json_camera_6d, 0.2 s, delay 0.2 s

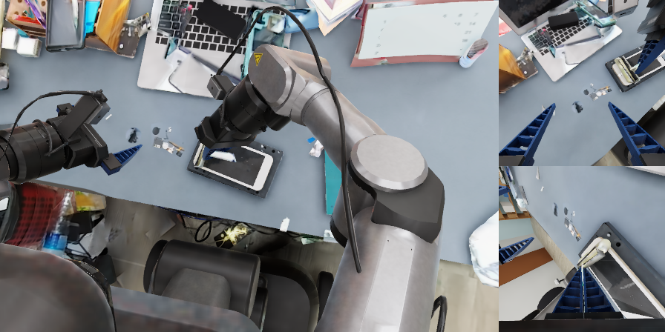R -85 -20 832, -54 43 73, 77 -9 63, 2. L -258 -73 819, 53 -30 79, 66 73 -17, 100. Camera 863, -13 -12 -98
{"right": {"position": [-0.085, -0.020, 0.832], "rotation": [-0.337, -0.897, 0.287, 0.775, -0.091, 0.626], "gripper": 0.002}, "left": {"position": [-0.258, -0.073, 0.819], "rotation": [0.524, -0.617, -0.587, 0.664, 0.728, -0.171], "gripper": 0.100}}

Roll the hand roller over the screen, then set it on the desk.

{"right": {"position": [-0.067, -0.013, 0.836], "rotation": [-0.332, -0.895, 0.298, 0.792, -0.093, 0.603], "gripper": 0.000}, "left": {"position": [-0.258, -0.073, 0.819], "rotation": [0.526, -0.615, -0.588, 0.664, 0.729, -0.169], "gripper": 0.101}}
